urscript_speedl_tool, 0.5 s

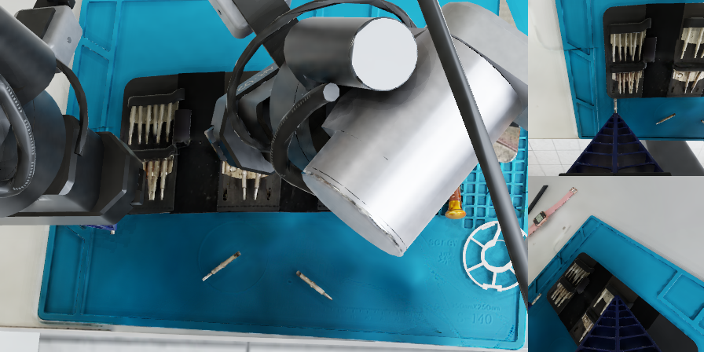R -273 846 299, -59 70 40, 75 30 59, 0. L -382 833 212, 0 100 0, 100 0 -6, 1. Camera 869, -29 92 26, 95 30 0

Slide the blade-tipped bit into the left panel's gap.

speedl(in_tool([0.000, 0.000, 0.000, 0.00, 0.00, 0.00]), a=5) # right
rq_move(255) # right
speedl(in_tool([0.023, -0.006, 0.014, 0.00, 0.00, 0.15]), a=5) # left
rq_move(255) # left
